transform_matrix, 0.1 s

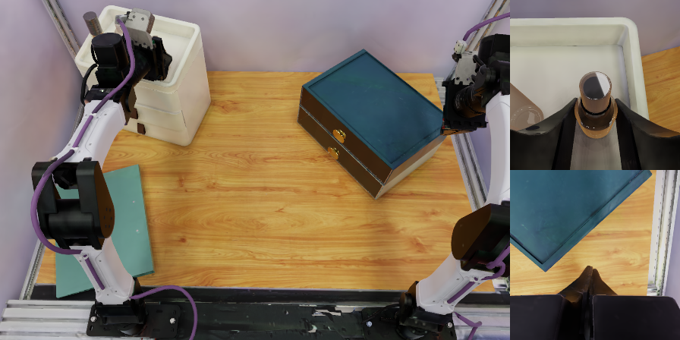R 363 -370 267, 48 -3 -88, -7 -100 0, 0. L 564 269 279, 93 -31 -21, -32 -95 1, 36. Camera -155 30 960, 51 1 -86, 2 -100 0
right matrix: 0.877 -0.065 0.476 0.363 -0.059 -0.998 -0.028 -0.370 0.476 -0.003 -0.879 0.267; gripper: 0.000
left matrix: 0.201 -0.316 0.927 0.564 -0.062 -0.949 -0.310 0.269 0.978 0.005 -0.210 0.279; gripper: 0.036

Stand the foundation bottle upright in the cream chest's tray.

right matrix: 0.878 -0.065 0.474 0.363 -0.059 -0.998 -0.028 -0.370 0.475 -0.003 -0.880 0.267
left matrix: 0.190 -0.312 0.931 0.566 -0.064 -0.950 -0.306 0.272 0.980 -0.001 -0.200 0.280; gripper: 0.030
